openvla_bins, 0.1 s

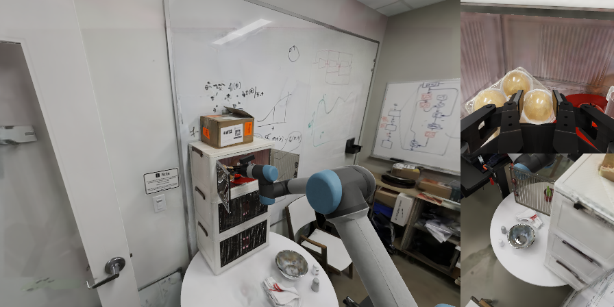R 10 90 1088, -65 -1 76, 73 -28 62, 36. Camera 1107, -1 -95 -31

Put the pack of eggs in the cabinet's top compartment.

125 129 131 128 128 128 1
